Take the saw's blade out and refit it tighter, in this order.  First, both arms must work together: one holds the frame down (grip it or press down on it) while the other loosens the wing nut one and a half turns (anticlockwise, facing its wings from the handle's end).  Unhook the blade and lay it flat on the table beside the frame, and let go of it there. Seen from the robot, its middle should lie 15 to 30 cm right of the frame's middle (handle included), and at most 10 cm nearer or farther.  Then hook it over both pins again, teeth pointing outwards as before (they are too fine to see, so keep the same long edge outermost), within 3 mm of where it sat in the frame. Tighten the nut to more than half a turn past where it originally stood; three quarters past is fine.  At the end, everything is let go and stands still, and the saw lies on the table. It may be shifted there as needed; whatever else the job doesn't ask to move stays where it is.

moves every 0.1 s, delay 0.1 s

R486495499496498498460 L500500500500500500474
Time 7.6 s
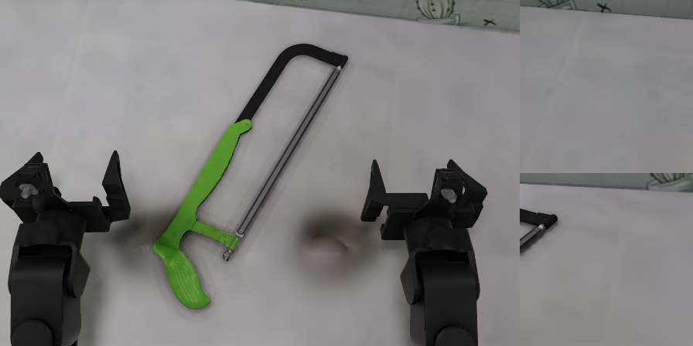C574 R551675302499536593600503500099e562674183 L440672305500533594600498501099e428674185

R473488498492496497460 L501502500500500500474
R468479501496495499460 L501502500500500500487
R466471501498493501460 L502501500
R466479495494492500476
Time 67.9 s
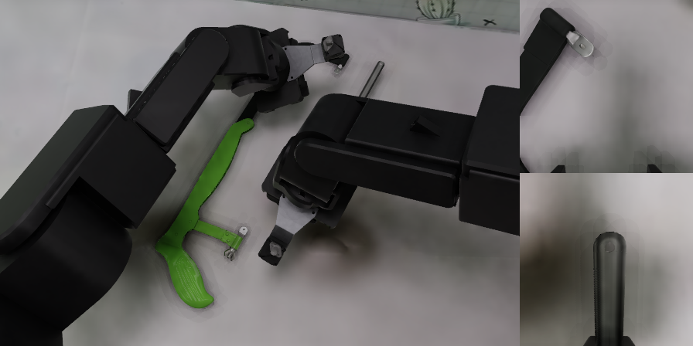C574 R514685291500600501413500550010e570593276 L516689339546586524520516403035e447622273

R473507502
R481510502
R483511501498501500491
R484510501
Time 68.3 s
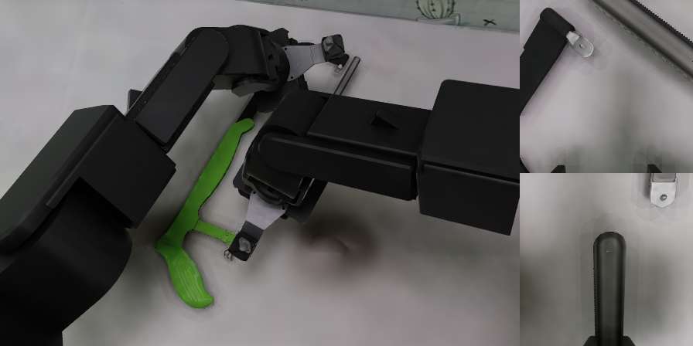C574 R506685292500600501413499550010e563594278 L516689339546586524520516403035e447622273

R487508502
R489508501
R489508500
R491507500
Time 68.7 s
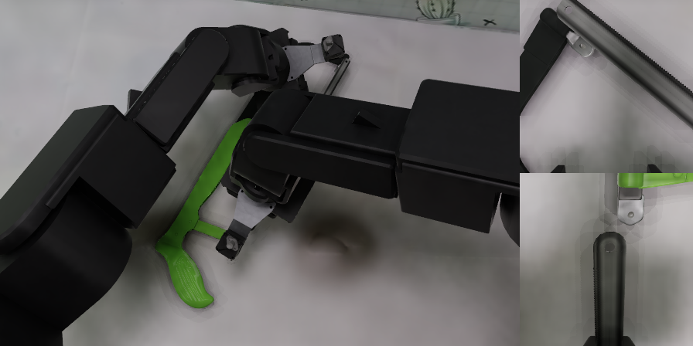C574 R502687293499600500413499550010e559595278 L516689339546586524520516403035e447622273

R493509500
R495511500
R496512499
R496509499
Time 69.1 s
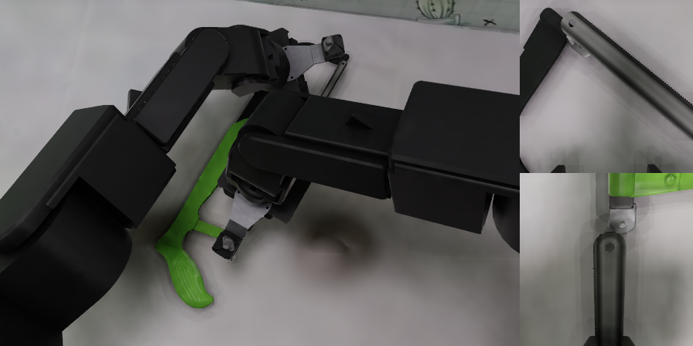C574 R501688293499600500413500550010e558596278 L516689339546586524520516403035e447622273

R496507500
R497506501
R497506501
R497506500
R497505499
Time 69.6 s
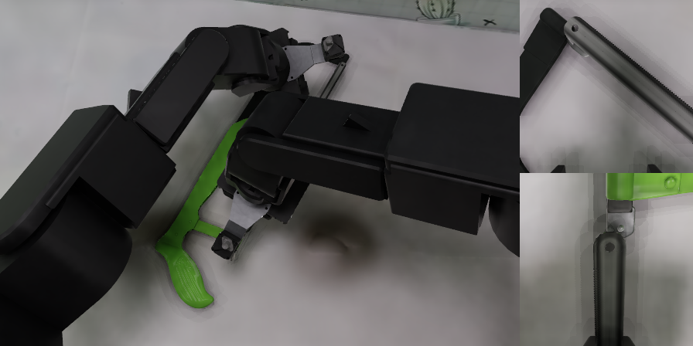C574 R501689293500600499414500550010e557597278 L516689339546586524520516403035e447622273

R499503499
R501502501
hold
hold
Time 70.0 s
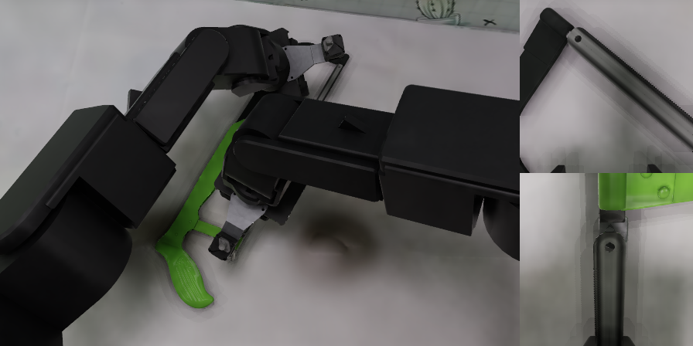C574 R500690293500600499414500550010e557598278 L516689339546586524520516403035e447622273

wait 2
R499503499
R498505500499500501491
R498504499
hold
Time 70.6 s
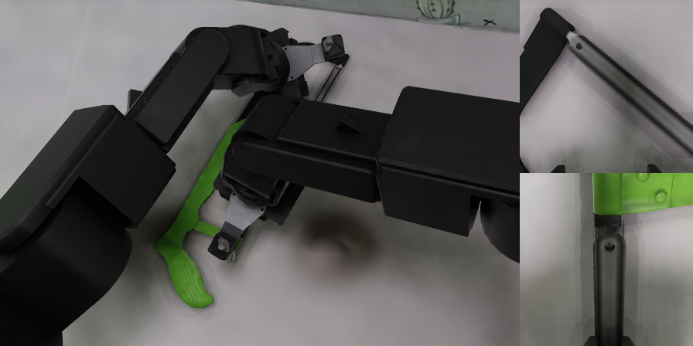C574 R500691292499600499413500550010e556598278 L516689339546586524520516403035e447622273

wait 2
R501501500
R501502500
R501504500
R501505500
R501504499
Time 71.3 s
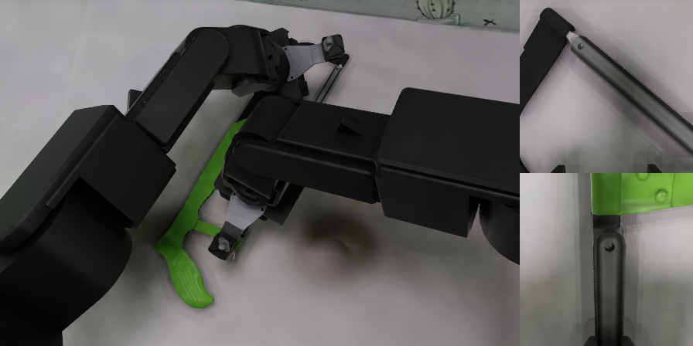C574 R500692293499600499414499550010e556599278 L516689339546586524520516403035e447622273

hold
hold
hold
R499500500499500500531 L488494493498505497539
